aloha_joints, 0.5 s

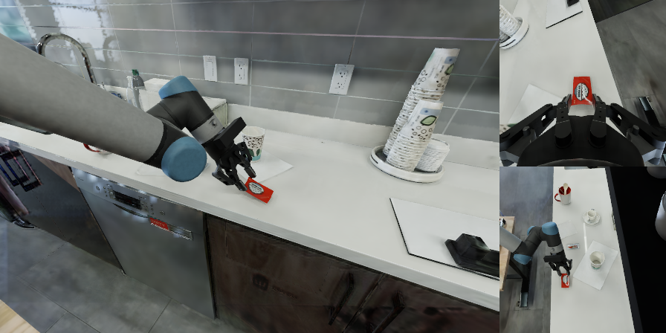R joints -208 -68 109 -157 -115 68, 582 -275 52, 15 -56 -81, -96 13 -27, 43. Camera 155 -443 385, 79 30 -53, 37 -93 3
[-3.627, -1.187, 1.901, -2.738, -2.011, 1.194, 0.50]

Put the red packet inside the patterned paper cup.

[-3.636, -1.174, 1.739, -2.560, -1.863, 1.373, 0.03]
